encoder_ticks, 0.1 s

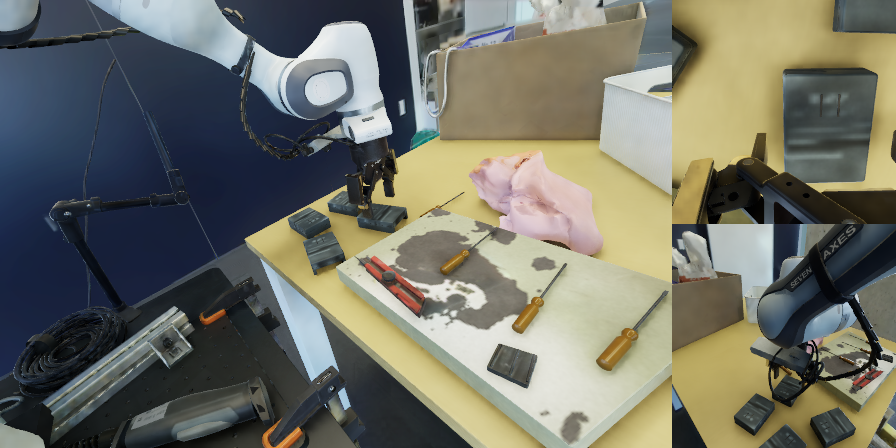R joints 43 53 -35 -94 39 136 61, 661 144 42, 0 -1 -100, 95 32 0, 87. Camera 294 -361 377, 39 78 -49, 81 -55 -22
2533,2657,1652,975,2489,3594,2745,87

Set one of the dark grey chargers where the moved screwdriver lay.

2528,2660,1656,977,2493,3598,2737,87
